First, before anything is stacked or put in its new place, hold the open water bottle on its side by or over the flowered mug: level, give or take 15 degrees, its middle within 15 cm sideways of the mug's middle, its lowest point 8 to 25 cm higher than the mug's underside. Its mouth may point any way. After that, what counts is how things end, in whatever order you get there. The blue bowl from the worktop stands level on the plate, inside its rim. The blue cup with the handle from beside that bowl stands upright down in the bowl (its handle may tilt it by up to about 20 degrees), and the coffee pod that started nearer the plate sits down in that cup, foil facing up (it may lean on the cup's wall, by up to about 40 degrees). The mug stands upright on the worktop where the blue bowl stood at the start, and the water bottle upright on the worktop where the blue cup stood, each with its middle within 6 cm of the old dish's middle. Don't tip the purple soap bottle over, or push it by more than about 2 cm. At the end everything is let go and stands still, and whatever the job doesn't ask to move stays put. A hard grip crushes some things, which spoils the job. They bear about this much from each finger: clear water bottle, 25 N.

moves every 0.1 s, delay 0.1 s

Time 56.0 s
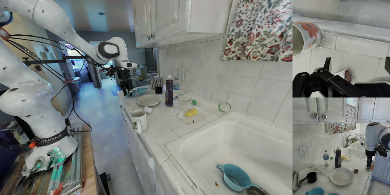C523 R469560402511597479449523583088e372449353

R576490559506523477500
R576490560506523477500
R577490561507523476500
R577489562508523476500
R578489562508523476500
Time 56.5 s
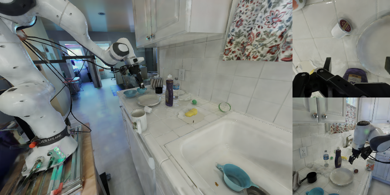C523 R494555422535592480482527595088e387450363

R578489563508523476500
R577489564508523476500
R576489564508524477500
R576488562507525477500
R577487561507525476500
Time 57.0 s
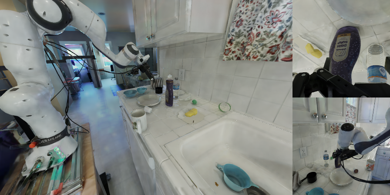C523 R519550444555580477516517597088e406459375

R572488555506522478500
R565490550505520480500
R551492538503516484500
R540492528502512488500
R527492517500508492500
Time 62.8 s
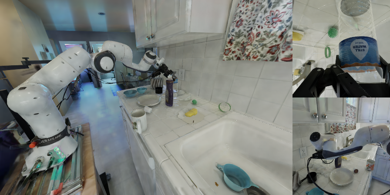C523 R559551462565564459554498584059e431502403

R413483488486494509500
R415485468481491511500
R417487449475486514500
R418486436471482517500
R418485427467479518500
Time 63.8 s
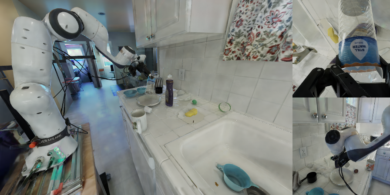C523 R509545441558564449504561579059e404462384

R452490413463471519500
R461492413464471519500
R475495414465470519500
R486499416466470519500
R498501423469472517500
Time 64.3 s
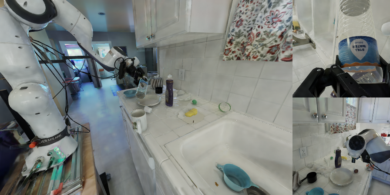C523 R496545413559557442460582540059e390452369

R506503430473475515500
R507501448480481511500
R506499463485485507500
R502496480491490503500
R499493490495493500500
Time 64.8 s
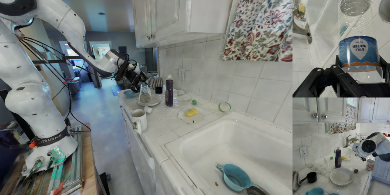C523 R498548392562552441439579506059e385449361

R498492496497495499500
R499491497498496498500
R499492497498496497500
R499492496498496497500
R499493496499497498500
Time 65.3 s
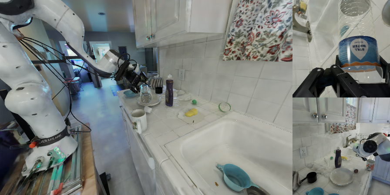C523 R498548391563552442437578501059e384449360

R498495497
R499497498
hold
hold
R502501501
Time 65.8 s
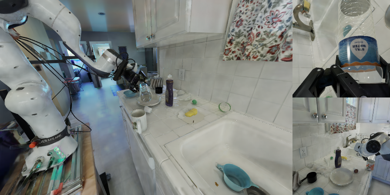C523 R498546390565550443439579499059e381449358

R502501501
R502501501
R502501501
R502501501
R501501502
R501501502
R501501502
R507503504507504497500
R512505506514507495500
R523508508528514490500
R530511509539519487500
R535513510546523485500
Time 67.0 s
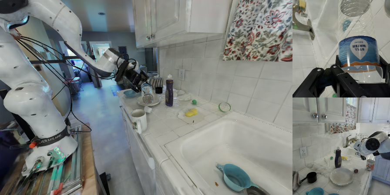C523 R502547392566555448444582516059e383449358

R536514512549525484500
R535515514550526484500
R535516515550526485500
R536515515550525485500
R537514515550525484500
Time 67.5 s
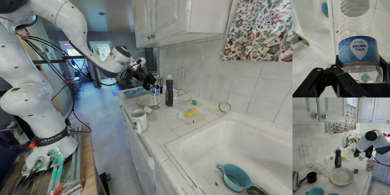C523 R515551395567567469473562574059e388450358

R537515514548524484500
R536517514545523485500
R530521512537519488500
R525524511529515491500
R518524510520510495500
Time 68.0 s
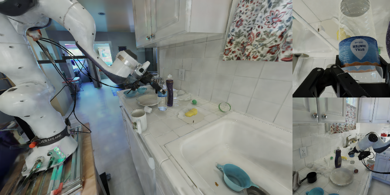C523 R527557399574566488503515599059e397452360

R513523509513506497500
R509516507508504498500
R507511505505503498500
R506505504503502499500
R505501504503501499500
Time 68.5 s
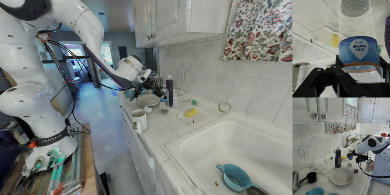C523 R529564400576565491510502599059e404454362

R504500504
R503500504
R503500503
R503500503
R503500502
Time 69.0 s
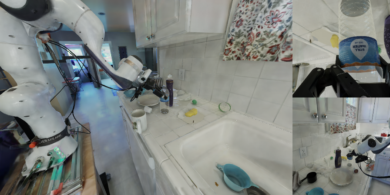C523 R530564400576565492510501599059e404455363

R502500502
hold
hold
hold
hold
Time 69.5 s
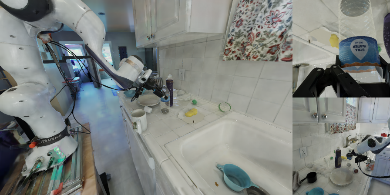C523 R531564401576564492511500599059e405455363

hold
R499500500499500500522
R500500500499500500522
R500500499499500500520
R500500499499500500511
R491492500
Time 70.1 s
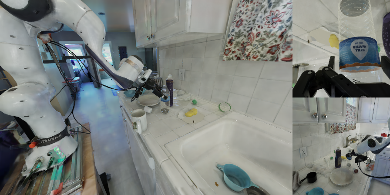C523 R531564401576564492510500599079e404455363

R482485501
R465471503
R448460503
R435463515495497502500
R427472526492495504500
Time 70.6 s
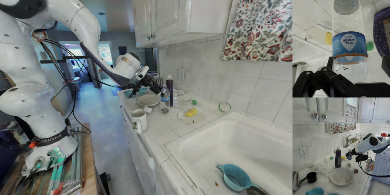C523 R525558406576565495509498600080e399453361

R424488541488491506500
R425501550486489507500
R429508554484487508500
R432511555484487508500
R435511555483486509500
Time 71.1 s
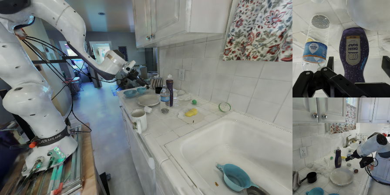C523 R500554428572569499493508599080e386449359

R437511556483486509500
R439511557483486509500
R442512560483486508500
R444513563483486509500
R445515565483485509500
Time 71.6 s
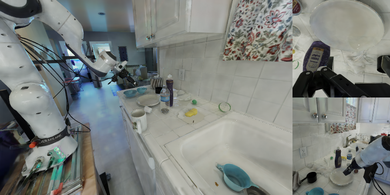C523 R476557453566575501473522594080e384450364

R446516566483485510500
R446517567483485510500
R446517568483486510500
R445517569483486510500
R444517569483486510500
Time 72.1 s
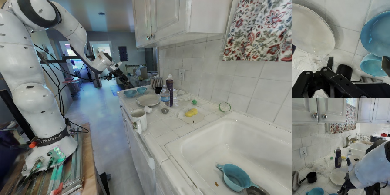C523 R455561480559581502452533581080e387454377

R444517569483485511500
R449516562484487511500
R455515556485488510500
R467512541488492508500
R476510528490494507500
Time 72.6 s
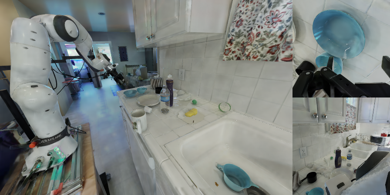C523 R436565505552585500436540566080e392462394

R485507514492497506500
R491503504493498505500
R493501497494499505500
R493500494495500504500
R492500493495500504500
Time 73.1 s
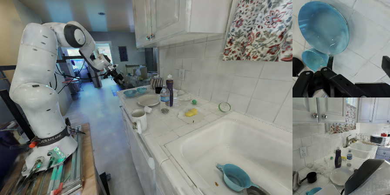C523 R433567512551586499433541562080e393467400

R492500492495500504500
R493500494496500503500
R496500497498500502500
R499501498
R501501499
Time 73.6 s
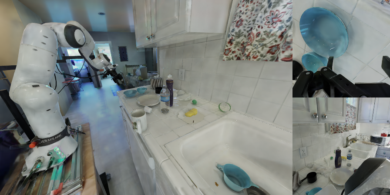C523 R431566510548588495431541560080e393467400

R502501499
hold
hold
hold
hold
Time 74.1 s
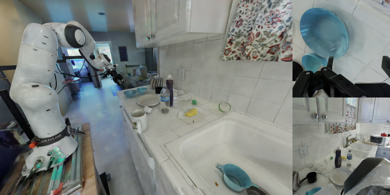C523 R431567510548588495431541560080e394467400

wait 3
R507508496500500500460
R514516491500500500460
R522529486500500500460
R527539484501499500467
R525542487501498499476
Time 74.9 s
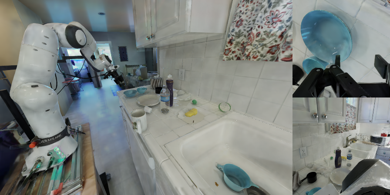C523 R434571507546588493432541561056e395468401

R521541491502498498485
R514533496502498498494
R509527500503498497500
R506518502503499497500
R505513502503499497500
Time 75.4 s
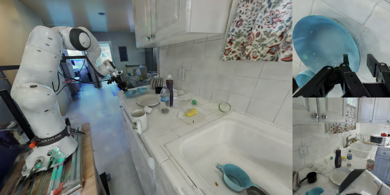C523 R440584504545589492430541559036e399471403

R504507502503500497500
R504504502504500497500
R504502503504500497500
R504502503504500497500
R504502502503500497500
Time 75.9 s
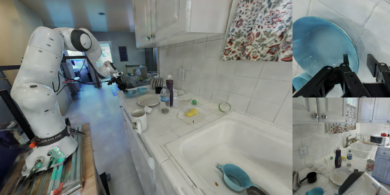C523 R440586504545589492430540559036e400472403

R504502502503500497500
R503502501502500497500
hold
hold
hold
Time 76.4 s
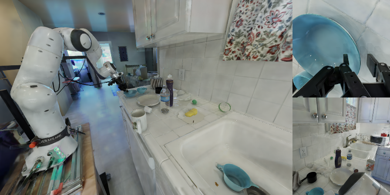C523 R442587504547588494431541560036e400472403

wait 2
R501498499
R501498499
R500498499
R500498499
R500498499
R500498499500499500464
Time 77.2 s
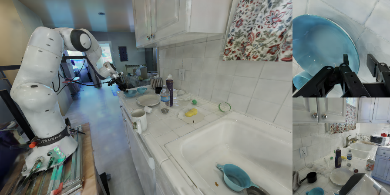C523 R441587505547588494432541560036e399472404

R500498499500499500464
R500499499500499500467
R499500499500499500476
R499500499500500500484
R499500499500500500493
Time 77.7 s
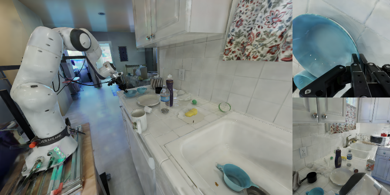C523 R441587505548588495431541560006e399472403

hold
R499502500
R499502500
R499502500
R499502500
R499502500
R499502500
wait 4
R499492499
R498483499
R496463498
R494445496
R499437488
R505437479
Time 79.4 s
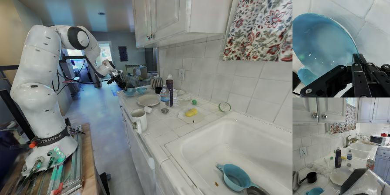C523 R441580506548588497432540561004e398469401

R524457461497500501497
R541477446496499502497
R554494435496499502497
R560502433498499502497
R561504433
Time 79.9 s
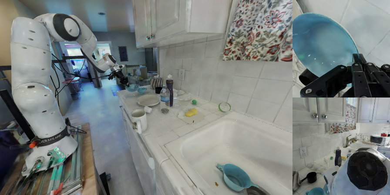C523 R453569492549587495433541561004e396461390

R560502434
R559500436
R559498437499497500497
R552502446499497500497
R545505455499496499497
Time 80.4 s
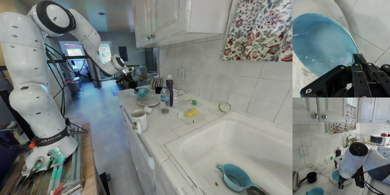C523 R477574467546588494433540563004e399458381

R530513472499496499497
R519518485499496499497
R510520496499496499497
R507520503
R507515505
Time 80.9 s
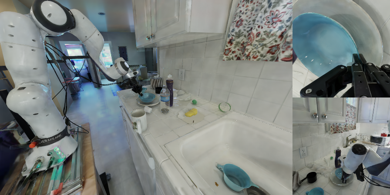C523 R485582456546588494431540560004e402458378

R508510506
R509503506
R509502505
R509502505
R509502505
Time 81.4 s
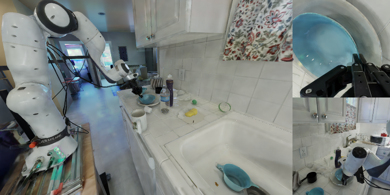C523 R485584456547588494431540560004e404459379

R508502505
R508502505
R508502505
R507502505
R505501504
R503501503
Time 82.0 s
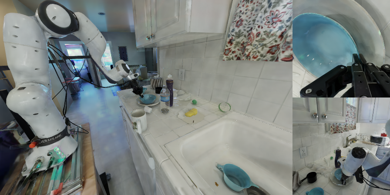C523 R487585457547588495431541560004e404459380

R500501502
hold
hold
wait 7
R497498500500500500533
R496496500500501500532
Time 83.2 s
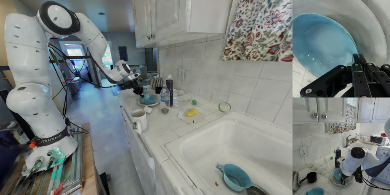C523 R487585457548588495431541560005e405460380

R489480505501501501531
R485462508503501502522
R491451526509501510513
R498445541514500517505
R509447556519498523500
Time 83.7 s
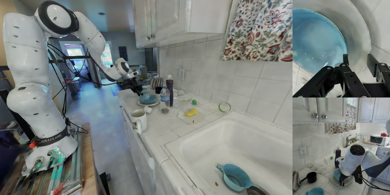C523 R483581464542591500430532564036e404460380

R518453565523498527500
R520462564522497526500
R520471561520497525500
R515480549515496519500
R511484538511496514500
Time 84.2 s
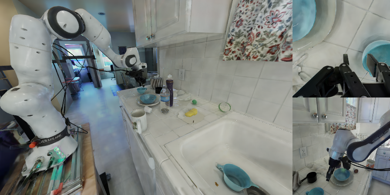C523 R487567486514596526427492568036e411463381

R506486523507496509500
R501486512504496506500
R499485505502496503500
R498485501502496502500
R498485499501496502500
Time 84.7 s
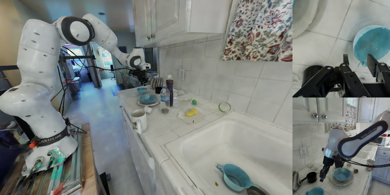C523 R490567494506594533428481567036e417468383

R498485498501496502500
R499487497501497501500
R499490496
R498494496
R497497496
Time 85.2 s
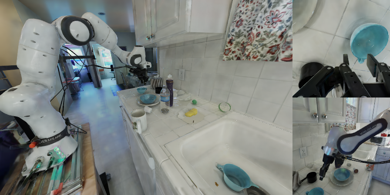C523 R490564495503594534427479565036e418468383

R497499497
R498501497
R498502497
R498502497
R499501498
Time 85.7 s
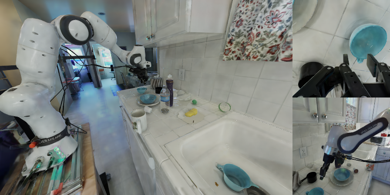C523 R489563494503594534426479564036e417467382

hold
hold
hold
R502500500
R502501501
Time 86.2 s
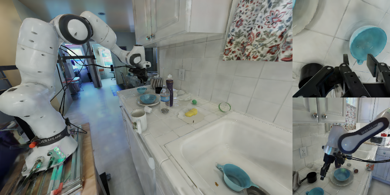C523 R489563494503594534426479564036e417467382

R502501501
R502501501
R502500501
R501500502
R501500502
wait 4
R500511506
R501520512
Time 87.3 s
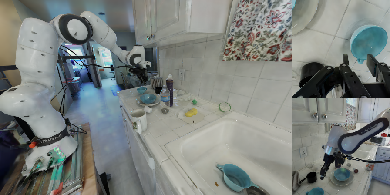C523 R489563494503594534426479564036e417467382

R502534518
R504545523
R505547521
R508544519
R510535516
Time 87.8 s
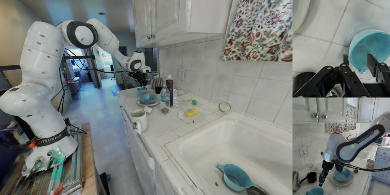C523 R487575498502594535426478564036e420471386

R511527513
R510518511
R509513510
R508507508
R508504507
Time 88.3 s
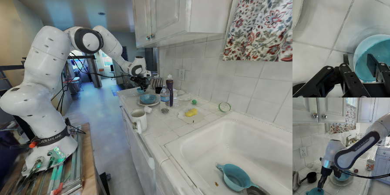C523 R488583500502594535427478564036e423476389

R508503507
R508503506
R507503506
R507504506
R506504505
R504503504
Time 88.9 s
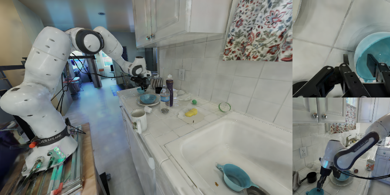C523 R489584501503594534426479564036e424477390

R502502502
hold
hold
R499498498
R498499497
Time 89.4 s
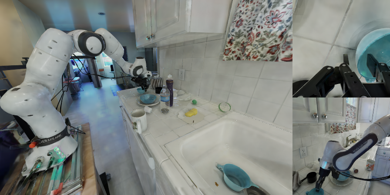C523 R490585502504594535427479565036e425479391

R498499497
R498499497
R498499497
R499499498
R499498498
R499498498
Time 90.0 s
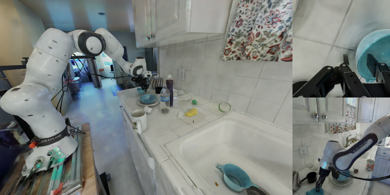C523 R490585502503594534427479565036e425479391

R499498498500500500464
R499498498500500500464
R499499498500500500467
R499499498500500500476
R499500498500500500484
